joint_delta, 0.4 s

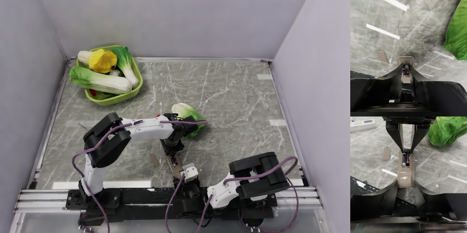R joints 100 100 24 16 68 58, 92 -33 18, 87 37 -32, 39 -92 0, 49. L joints -59 113 76 -52 -13 -80, 191 6 37, 21 10 -97, 36 -93 -2, 24. Camera -191 19 969, 51 -3 -86, -1 -100 3

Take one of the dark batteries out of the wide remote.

R500500500500500500489 L499501503500501499476
